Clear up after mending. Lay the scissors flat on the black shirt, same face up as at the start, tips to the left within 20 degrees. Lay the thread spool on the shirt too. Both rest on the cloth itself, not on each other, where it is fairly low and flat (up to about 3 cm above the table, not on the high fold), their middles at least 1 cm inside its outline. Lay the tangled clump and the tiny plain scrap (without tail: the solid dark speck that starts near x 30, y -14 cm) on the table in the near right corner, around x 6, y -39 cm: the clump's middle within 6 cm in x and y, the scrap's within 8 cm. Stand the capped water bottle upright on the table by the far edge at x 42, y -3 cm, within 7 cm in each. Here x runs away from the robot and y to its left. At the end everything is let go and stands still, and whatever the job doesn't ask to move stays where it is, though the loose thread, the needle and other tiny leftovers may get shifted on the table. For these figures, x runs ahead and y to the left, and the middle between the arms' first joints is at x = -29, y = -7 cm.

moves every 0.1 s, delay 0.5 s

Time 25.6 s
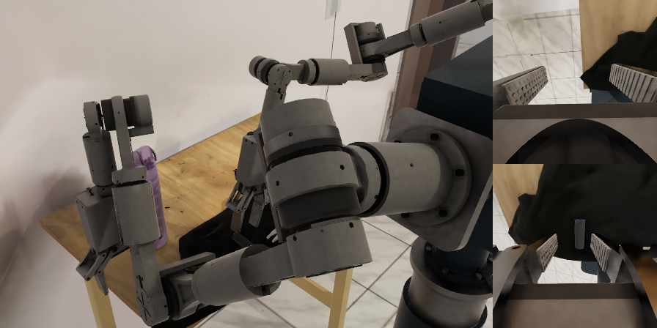C533 R496670446479595477566531569050e569603510 L443663401501600499572500570082e465642372

hold
hold
hold
R498500504499503500500e501501502
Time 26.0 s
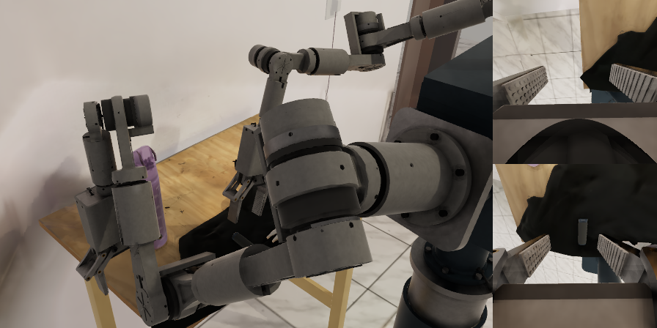C533 R495664446478595477566531568069e568597512 L443663401501600499572500570082e465642372

R491500518497511499500e503503508
R482500537495521497500e506505514
R477502556492530496500e510507520
R476504572490537496500e514509526
R479508589490544495500e517510529
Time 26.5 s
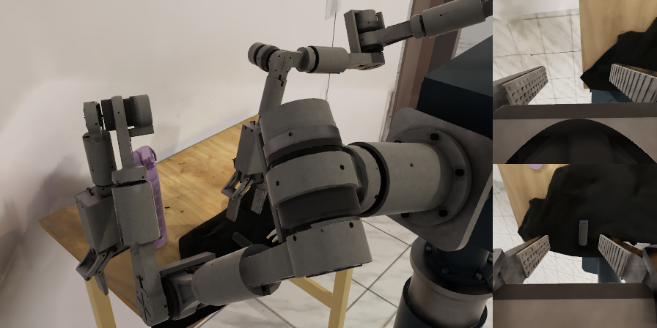C533 R495663446478595477566531568070e567597512 L443663401501600499572500570082e465642372

R485510601489548494500e519510531
R493512611488550493500e522509532
R504516616488551493500e524509532
R514516615488551494500e527509532
